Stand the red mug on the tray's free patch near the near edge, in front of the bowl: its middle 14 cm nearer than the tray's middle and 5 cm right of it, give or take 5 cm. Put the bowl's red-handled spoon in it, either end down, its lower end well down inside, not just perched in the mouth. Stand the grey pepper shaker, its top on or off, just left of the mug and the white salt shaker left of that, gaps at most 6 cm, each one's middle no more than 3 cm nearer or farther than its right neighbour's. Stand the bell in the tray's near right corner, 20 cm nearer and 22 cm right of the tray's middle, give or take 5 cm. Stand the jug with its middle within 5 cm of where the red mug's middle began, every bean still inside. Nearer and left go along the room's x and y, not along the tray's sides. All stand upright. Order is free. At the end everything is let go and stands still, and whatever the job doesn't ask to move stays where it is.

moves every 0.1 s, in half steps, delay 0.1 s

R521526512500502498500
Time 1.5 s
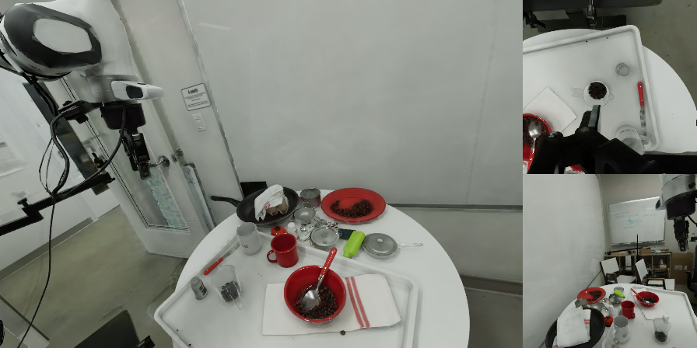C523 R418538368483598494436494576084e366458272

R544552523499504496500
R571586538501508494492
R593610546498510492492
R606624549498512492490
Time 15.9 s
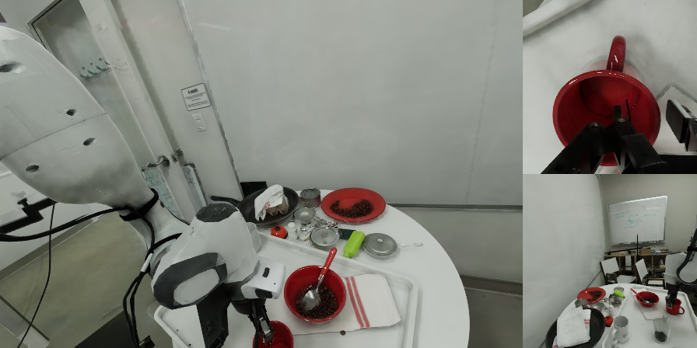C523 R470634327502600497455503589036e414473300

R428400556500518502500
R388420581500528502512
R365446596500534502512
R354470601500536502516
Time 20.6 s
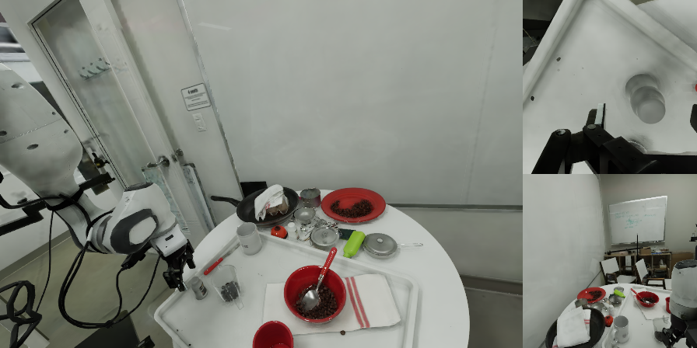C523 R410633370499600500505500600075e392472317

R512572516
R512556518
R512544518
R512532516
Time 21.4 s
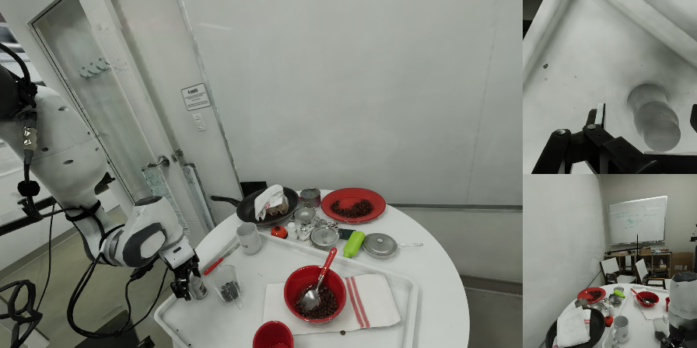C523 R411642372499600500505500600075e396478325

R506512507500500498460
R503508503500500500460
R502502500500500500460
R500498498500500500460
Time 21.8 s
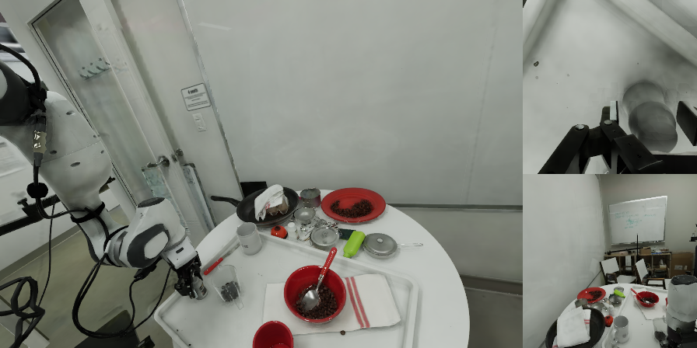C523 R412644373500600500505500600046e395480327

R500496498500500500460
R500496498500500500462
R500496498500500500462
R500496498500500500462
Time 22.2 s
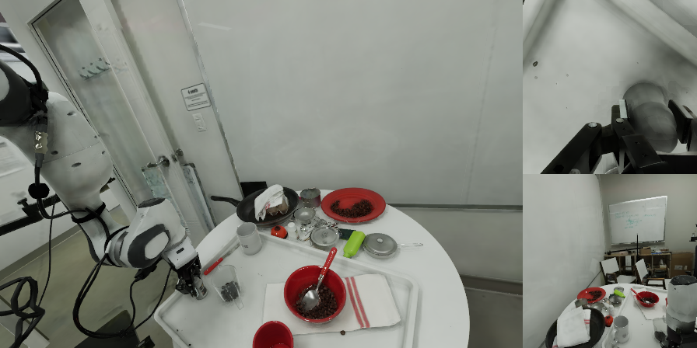C523 R412644373500600500505500600039e395480327

R500496498
R500496498
R500496498
R500496498
R500476498
R500458498
R499434496
R496416491
R493430487
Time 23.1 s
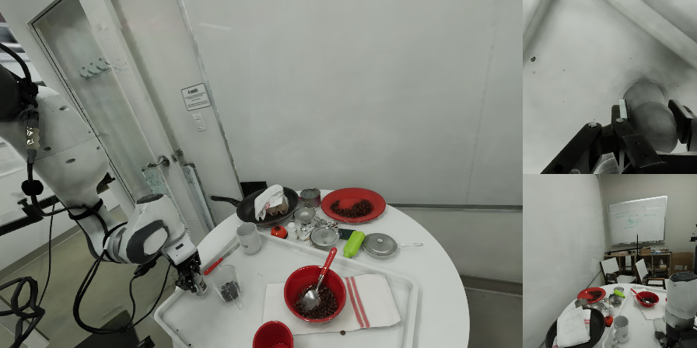C523 R413639374501600501505499600039e394477324

R493450485
R490474484
R488490484
R489498486
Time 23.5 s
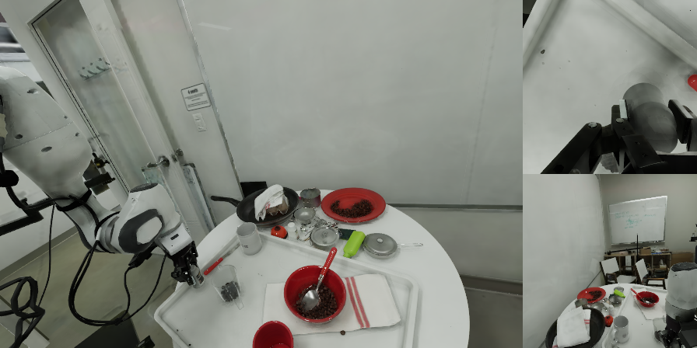C523 R413632374501600501505498600039e392472319

R489498488
R492496491
R495496495
R500496498
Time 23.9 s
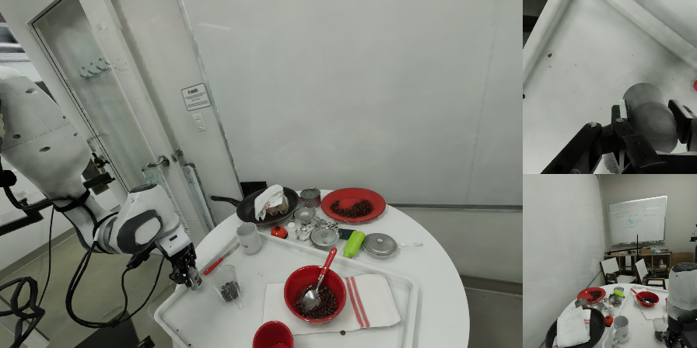C523 R412633373500600500505500600039e392472318

hold
hold
hold
hold
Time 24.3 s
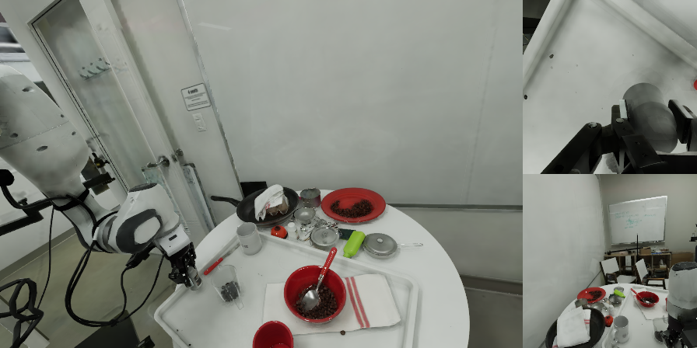C523 R412632372500600500506500600039e392472317

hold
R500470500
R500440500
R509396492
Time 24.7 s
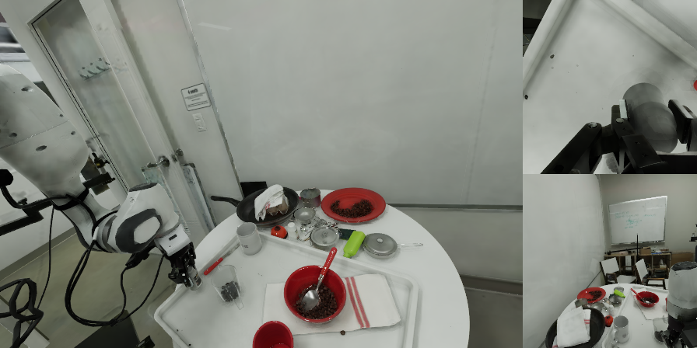C523 R412631372500600500506500600039e391471316

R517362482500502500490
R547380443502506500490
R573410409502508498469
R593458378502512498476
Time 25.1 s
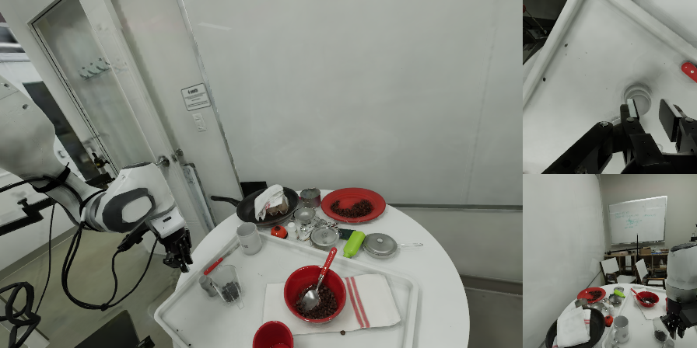C523 R417614369499600499508501600017e386463301

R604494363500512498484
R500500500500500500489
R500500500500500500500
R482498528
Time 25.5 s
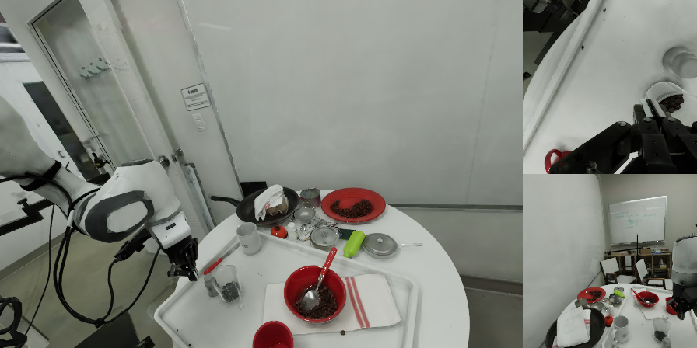C523 R425612357499600499510501599000e385460293

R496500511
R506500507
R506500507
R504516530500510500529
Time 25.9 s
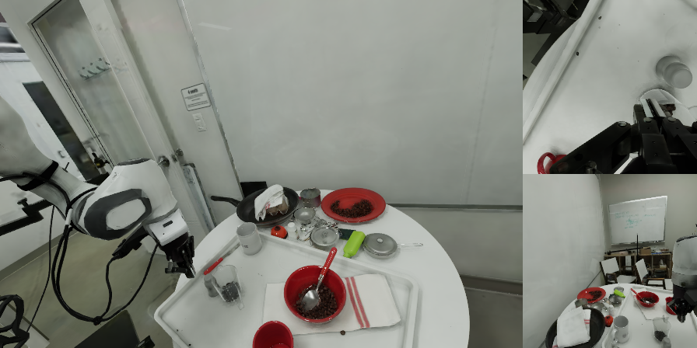C523 R424612357499600499510501600000e384461294

R505532554500516498529
R505558593502522498540
R504582626502526498540
R504576607502520498540
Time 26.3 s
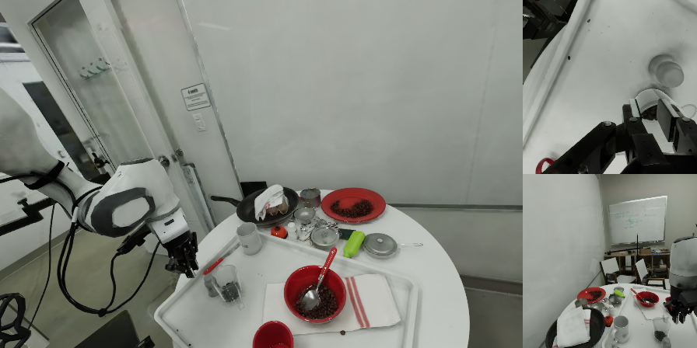C523 R424614364499600500519500598028e387462298

R506564576500514498540
R510544545500508498539
R512526528502504498530
R511514522502502498522
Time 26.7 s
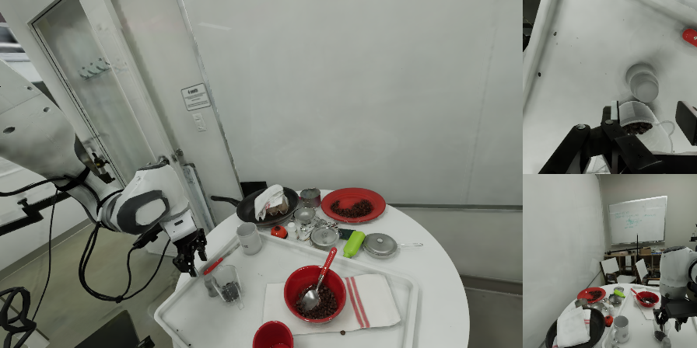C523 R423621371498600499523502597061e391467308

R510510518501502496514
R507510515502502498506
R504510509
R503510503
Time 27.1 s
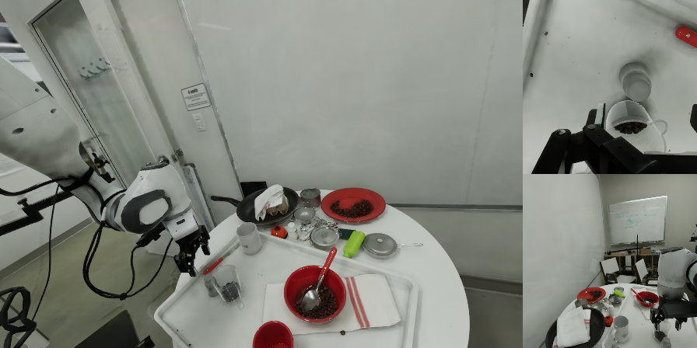C523 R424622374499600500525500597075e392467310

R502506502
hold
hold
R500496498
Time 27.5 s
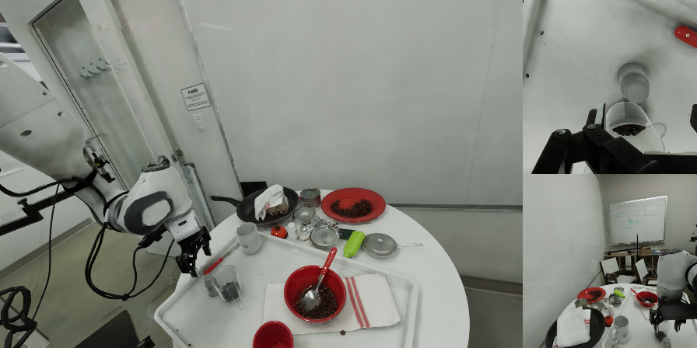C523 R425623374500600500524500597075e392468311

R500496498
R500496498
R500496498
R500496498
R500496498
R500496498
R500496498
R500496498
R500496498
R497498497
R497498497
R497500497
R497500495
R497524497
R496550499
R498572500
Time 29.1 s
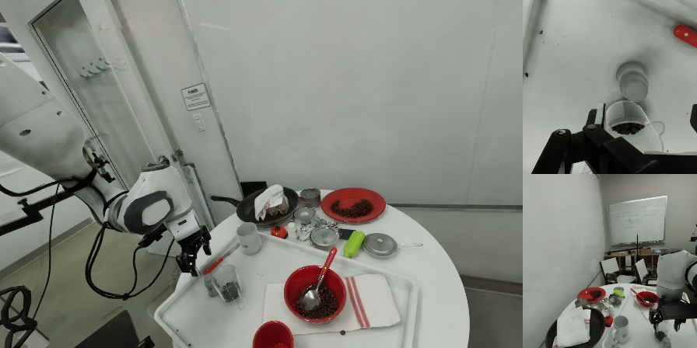C523 R424623374500600500524500597075e393469312

R499590504
R501598506
R504598509
R507584513
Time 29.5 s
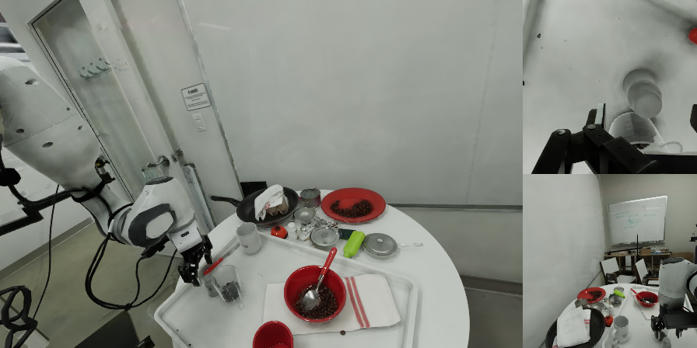C523 R423633372499600499524501597075e396473318

R507572515
R507554515
R507542515
R507530515
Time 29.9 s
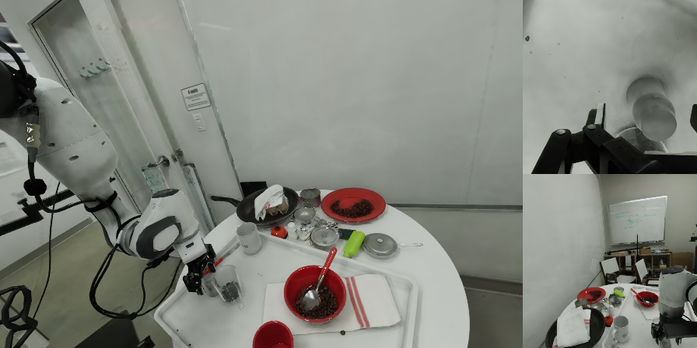C523 R423641372499600499524501597075e399478323

R507522515
R507518513
R507516513
R506516509500498498460
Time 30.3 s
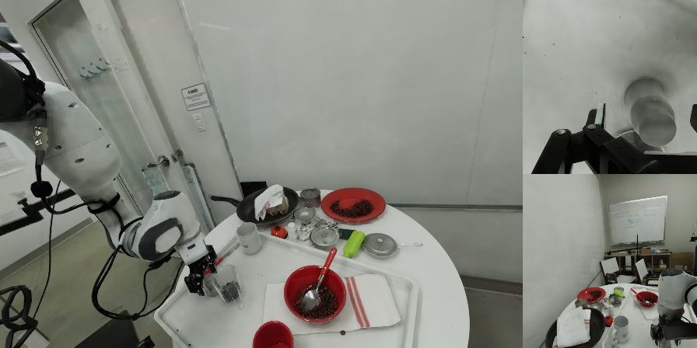C523 R424642373499600500524501597075e400480325

R503512505500498500460
R503508503500498500460
R500502502500500500460
R500498500500500500460
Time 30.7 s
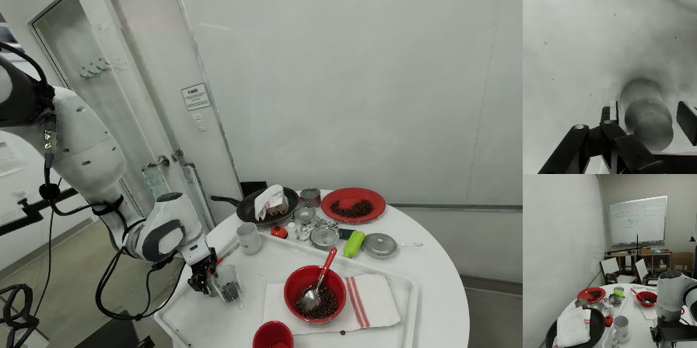C523 R424644374500600499524501597046e400481327

R500496498500500500460
R500496498500500500462
R500496498500500500462
R500496498500500500462
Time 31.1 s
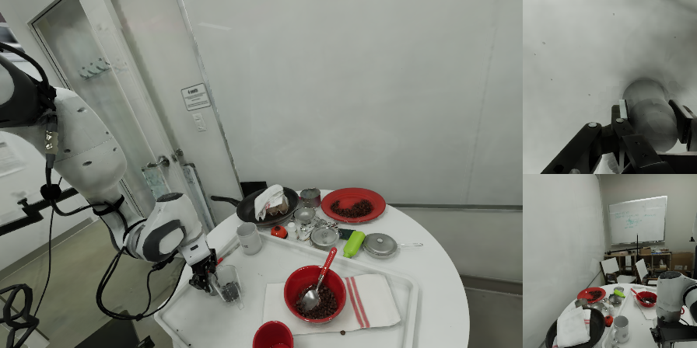C523 R424644374500600499524501597039e400481327

R500496498
R500496498
R500496498
R500496498
R496478499
R492458500
R485434499
R478416494
R477430488
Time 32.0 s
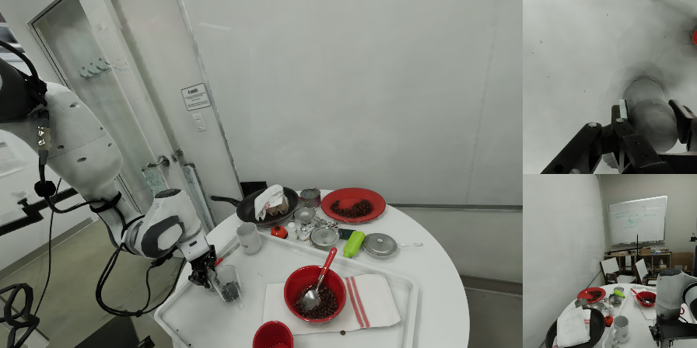C523 R424639376501600501523499597039e398478324

R481450486
R486474483
R488490482
R490498484
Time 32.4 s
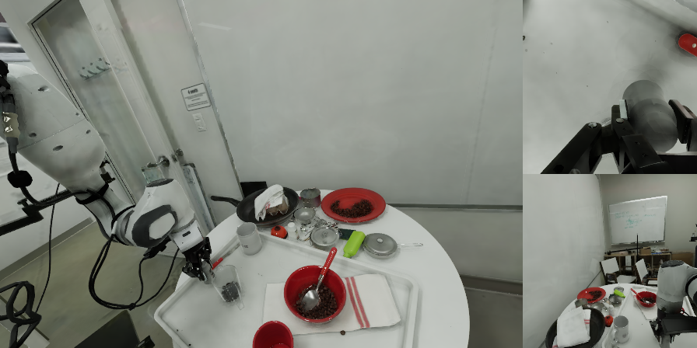C523 R423633376501600501522499598039e395474320

R491498488
R494496491
R495494495
R498494498
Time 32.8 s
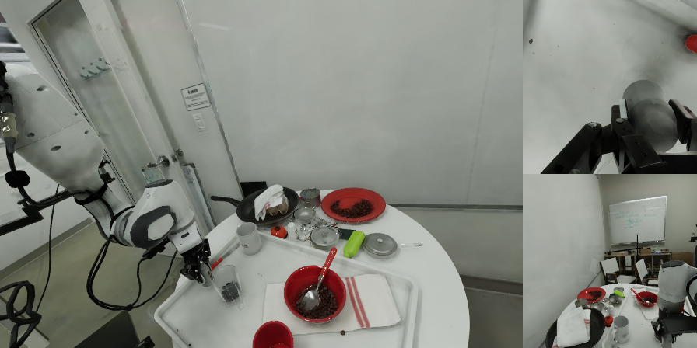C523 R422633374500600499524501597039e395473319

hold
hold
hold
hold
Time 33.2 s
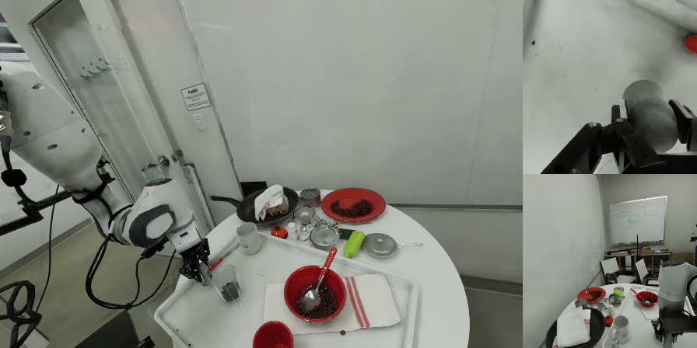C523 R422632374500600499524501597039e394473318

hold
R500472500
R500444500
R500398500
R500362500
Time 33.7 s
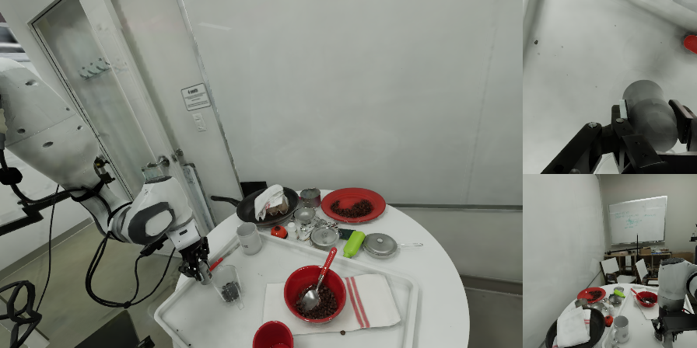C523 R422627374499600499524501597039e392470314

R515356472
R531364442
R553426403
R570484375
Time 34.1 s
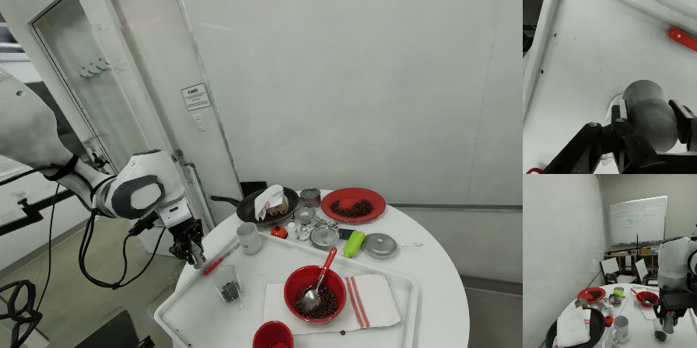C523 R425608370499600499526501597039e387463300

R581532360
R587556359502494498490
R591564368503494497490
R592566374503494497490
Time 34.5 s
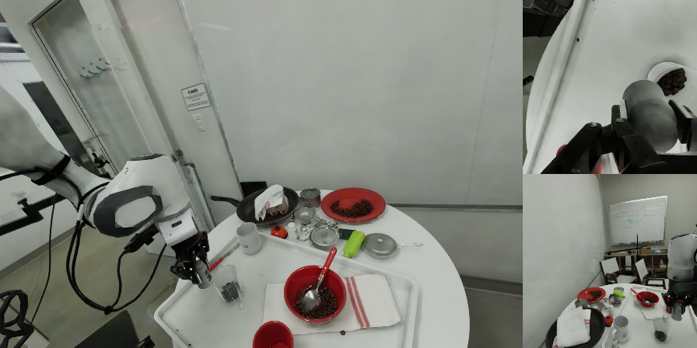C523 R436613349498600499526502597039e388461293

R590574383503494497490
R589582389501494496490
R574602413501494496490
R562620434499494496490
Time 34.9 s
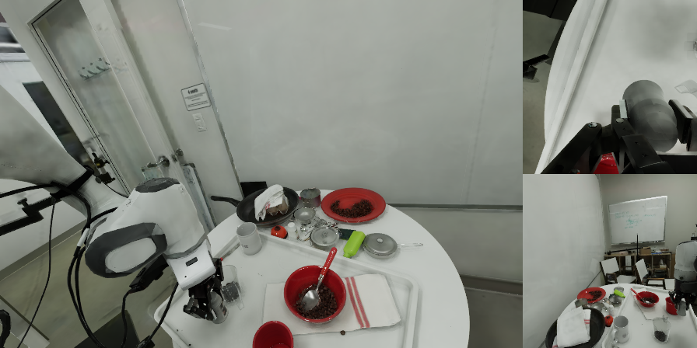C523 R447622331498600500526500596039e396464295

R542620465499492496490
R530614489497492497490
R524594507500494498490
R523576513502494498490
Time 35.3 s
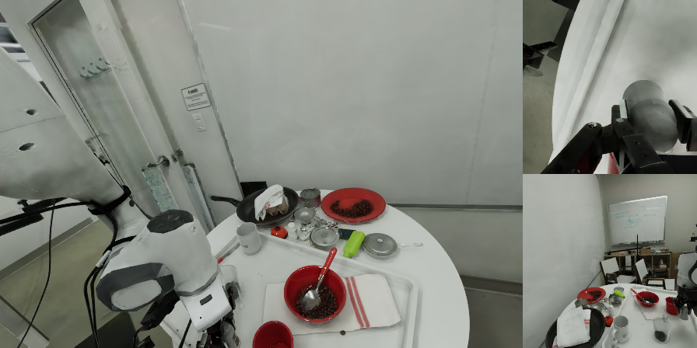C523 R449635325499600499525502597039e407470303

R524556515
R523542512
R521528512
R519520510
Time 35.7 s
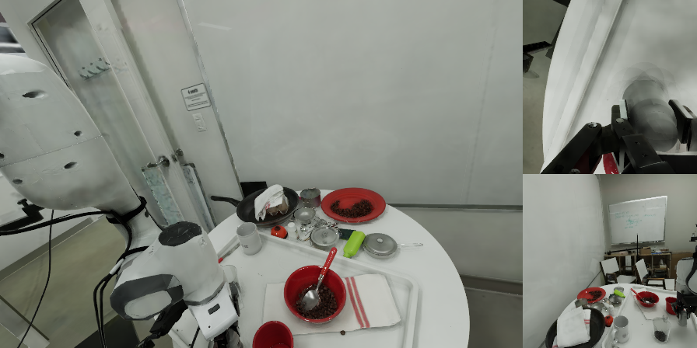C523 R450641325498600499525502597039e413475306

R519516510
R519514510
R517514511
R517514511
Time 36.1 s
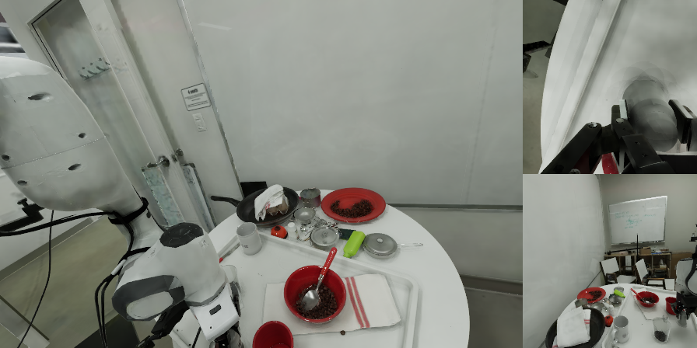C523 R450641326499600499525501597039e414476306

R514514507502498498527
R509512504500498498527
R505508503500500500527
R502502502500500500519
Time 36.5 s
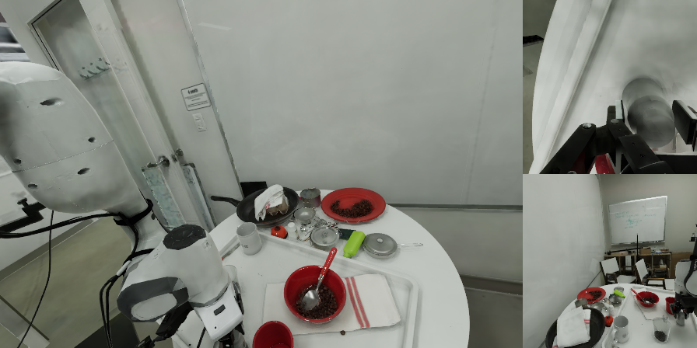C523 R452643326500600500524500597054e416477307

R500498500500500500511
hold
R498496498
R498496498
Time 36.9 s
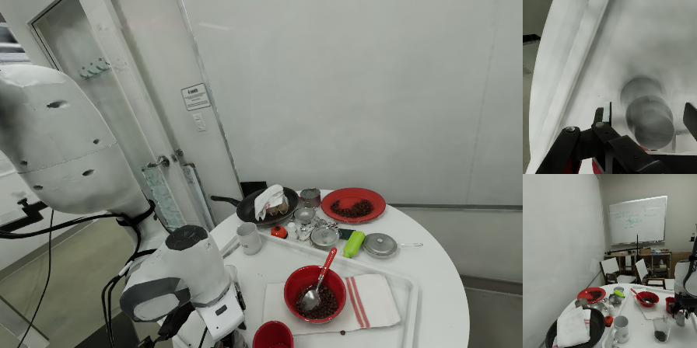C523 R452643327500600500523500597065e416478307

R498496498
R498496498
R498496498
R498496498
R498496498
R498496498
R498496498
R498496498
R498496498
R498496498
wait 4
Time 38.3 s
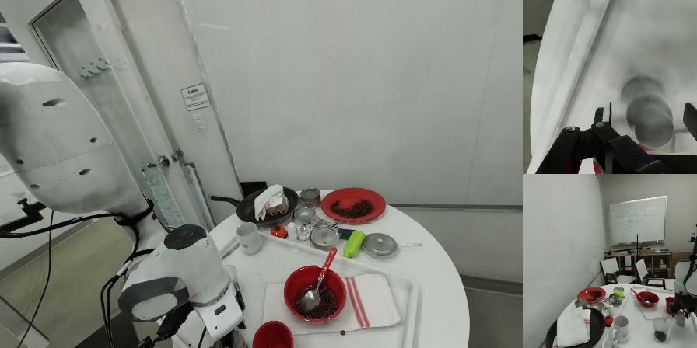C523 R452643327500600500523500597065e416477307

hold
R500472500
R500440500
R498394500
R495358503
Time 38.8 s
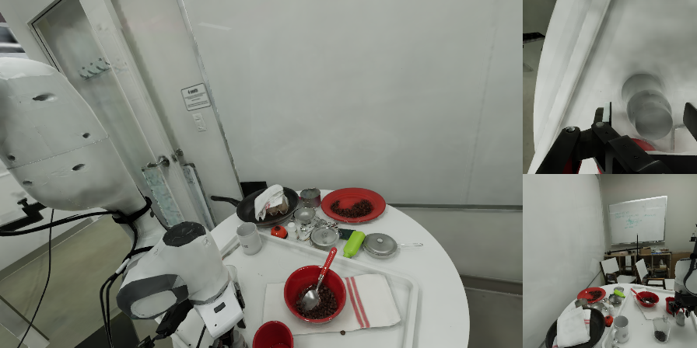C523 R453638326500600499523501597065e410473304

R501338522
R504332538
R522378575
R544426603
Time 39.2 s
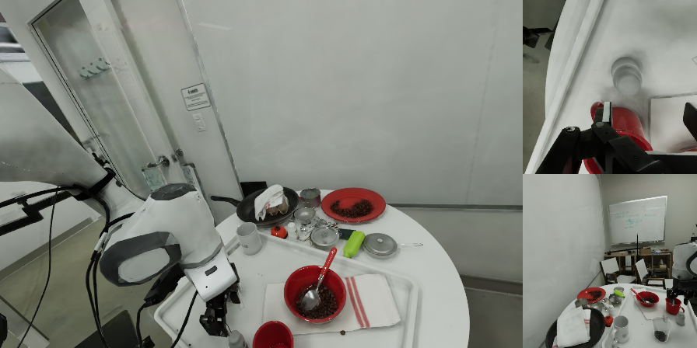C523 R454616332500600500523500597065e396464296

R566476627
R583512640
R589536651494502501506
R594550656492502502506
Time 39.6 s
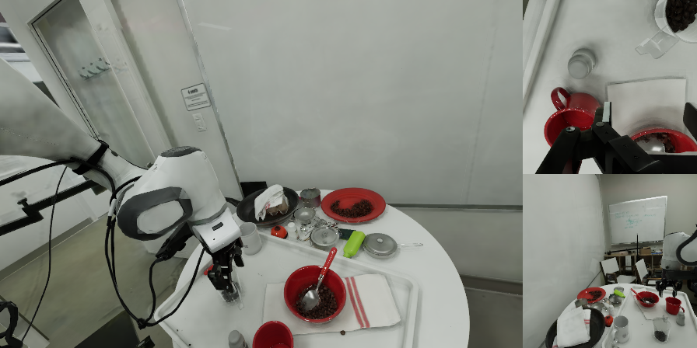C523 R462609350501600503522497597067e395464297

R597554659493502504500
R598554661493504504500
R598552663495504503500
R598552663494504501500
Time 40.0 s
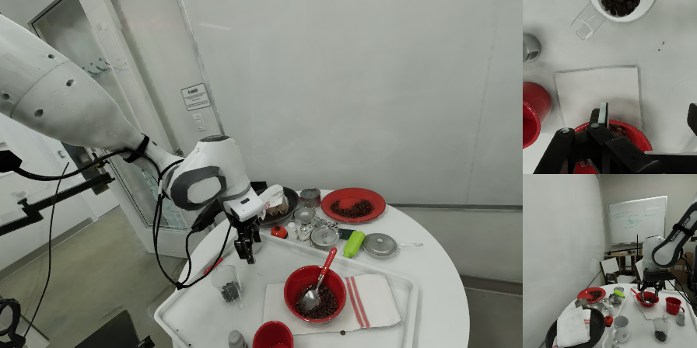C523 R473612371501600502522498598071e403473312

R598552663
R596552664
R596554666
R596554666
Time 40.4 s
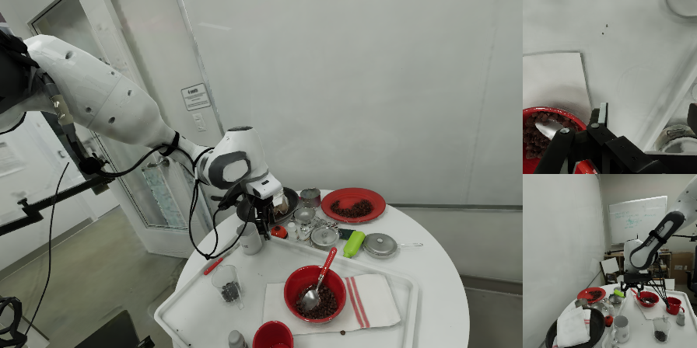C523 R484614393501600501522499598071e410486325

R598556665
R596558662
R577556621
R556550580
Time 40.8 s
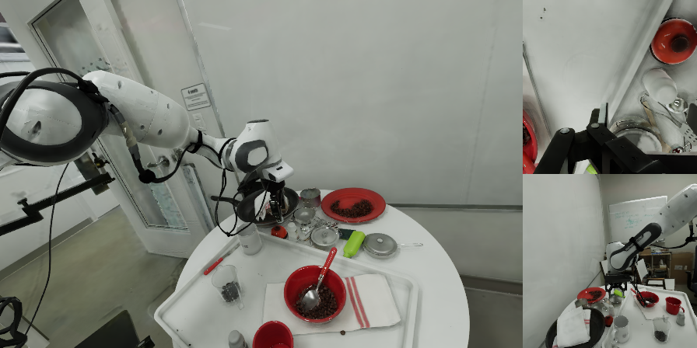C523 R494617414501600499522500598071e417502334

R540542543
R528532518
R520526508
R515524503
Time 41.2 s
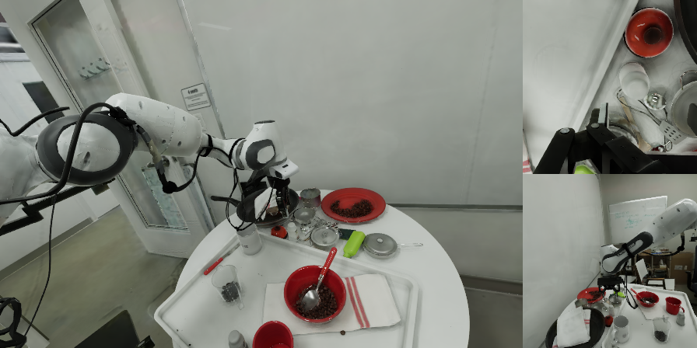C523 R498619419501600500522500598071e420512338

R510524500
R511522502
R509516504
R505506505
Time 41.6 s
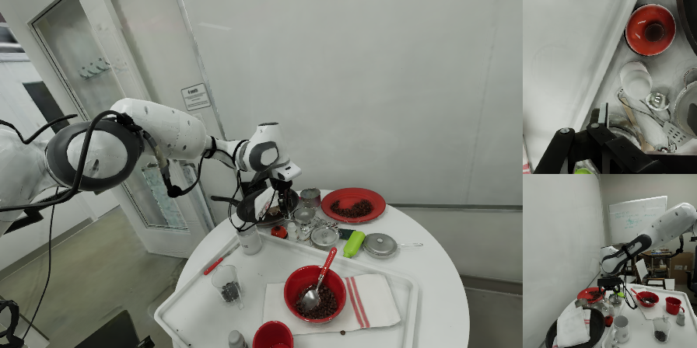C523 R499623419500600499524501597071e421515338

R501498504
R498492502
R498492500
R499494496
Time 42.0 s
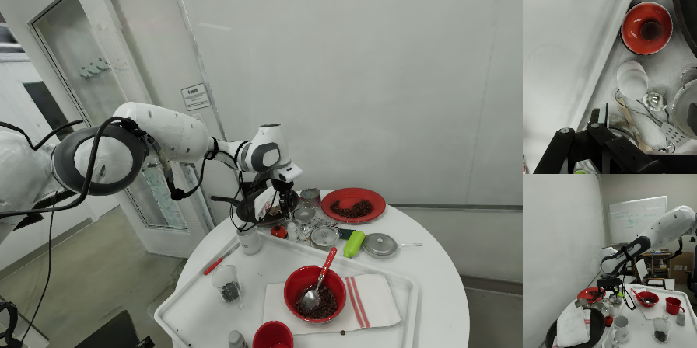C523 R500623420500600500524500597071e422517338

R499498494
R499498494
R499498494
R499498494
R497498495
R497498495
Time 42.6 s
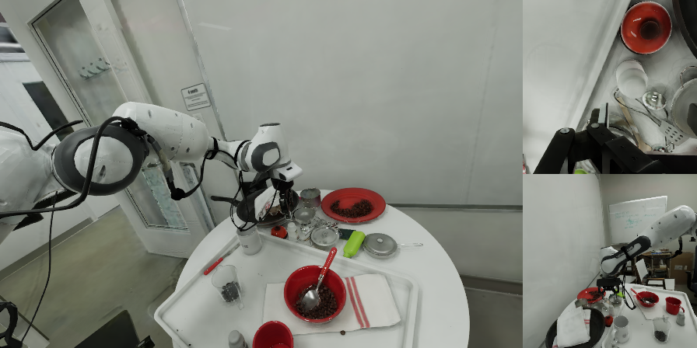C523 R500623420500600500524500597071e422517338

R497498495
R497498495
R497498497
R497498497
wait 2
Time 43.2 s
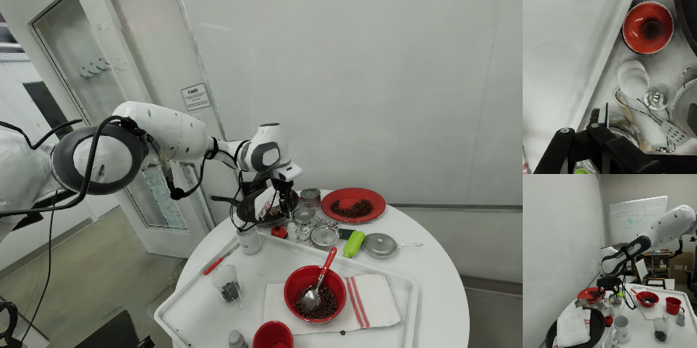C523 R500622420500600499524501597071e422516338

hold
hold
hold
hold
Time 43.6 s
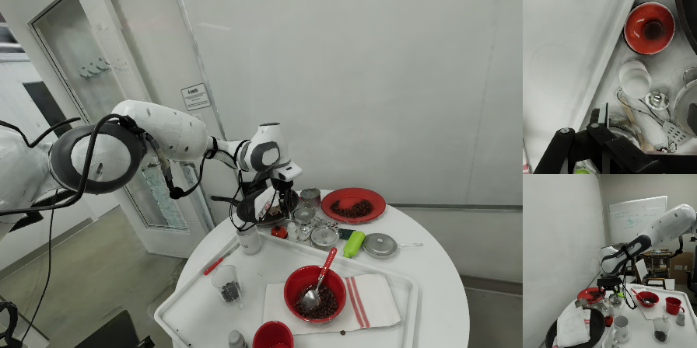C523 R499622419500600499524501597071e422516338

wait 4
R507520505
R512538510
R515554511
R517566513
R519570514
R520568516
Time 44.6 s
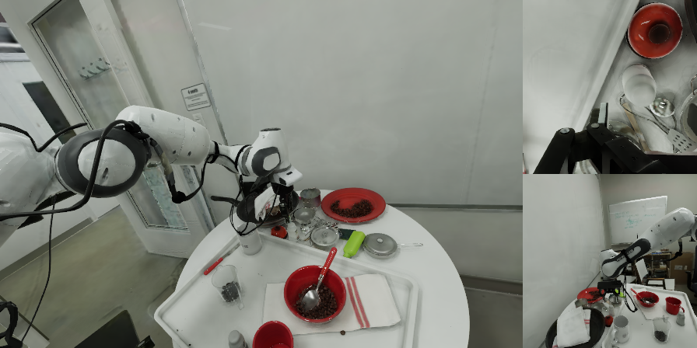C523 R499629419499600498523502597071e422520339

R517564515
R517562513
R512556508
R507550505
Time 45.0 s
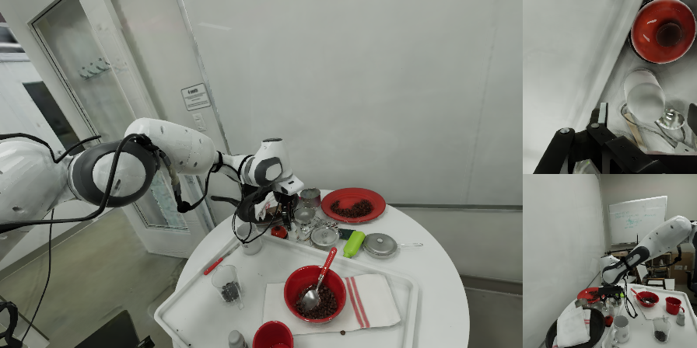C523 R499637418500600497523503597071e423524340

R507538505
R505530505
R505520505
R505514505
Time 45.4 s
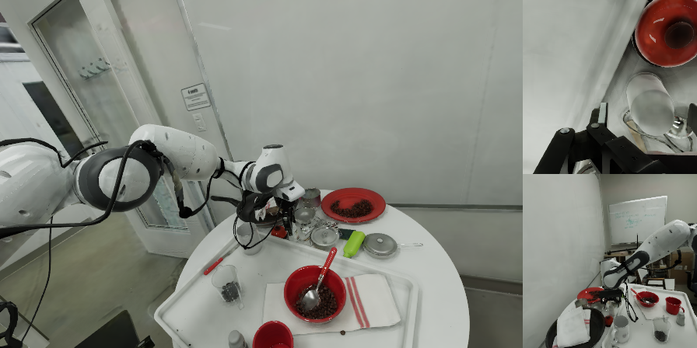C523 R499641418501600498523502597071e423527340

R504512507
R504512507
R503512505505500503460
R503512505505500503460
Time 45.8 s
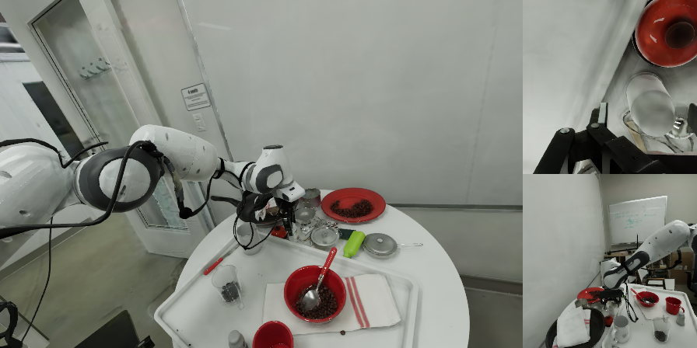C523 R499641418501600498523502597068e423527340

R503510505505500503460
R504508507504500501460
R504504507502500502460
R502502508502498502460
